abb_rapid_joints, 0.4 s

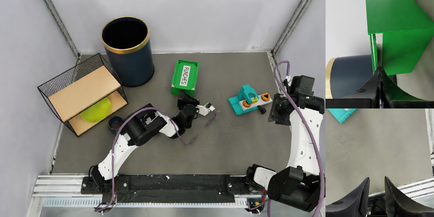R joints -20 66 65 -63 0 0, 223 -383 188, 40 -14 -90, -33 -94 -1, 26. L joints -54 135 68 57 -42 84, 429 -39 76, 98 -19 -12, -11 2 -99, 0. Camera -157 31 965, 48 3 -87, 1 -100 -3
T_ROB_R: MoveAbsJ [-19.7,65.9,65.2,-63.5,-0.3,0.2], vmax, fine, tool0;
T_ROB_R: g_MoveTo 26.3;
T_ROB_L: MoveAbsJ [-54.2,134.8,68.4,57.3,-42.3,83.9], vmax, fine, tool0;
T_ROB_L: g_MoveTo 0.0;

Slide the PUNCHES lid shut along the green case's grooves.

T_ROB_R: g_MoveTo 26.4;
T_ROB_L: MoveAbsJ [-53.3,134.9,70.4,55.7,-41.4,84.0], vmax, fine, tool0;
